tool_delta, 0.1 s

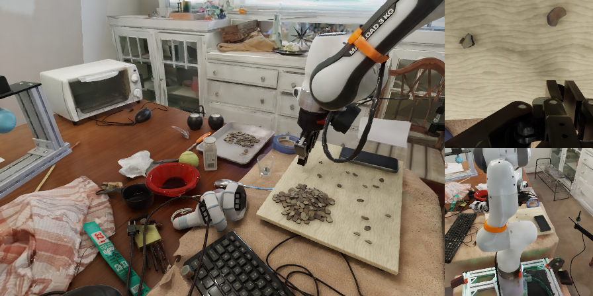R 235 424 645, -3 100 2, -60 0 -80, 11. Camera 501, 0 51 86, 100 0 0

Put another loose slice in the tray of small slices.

R458498477501500500490
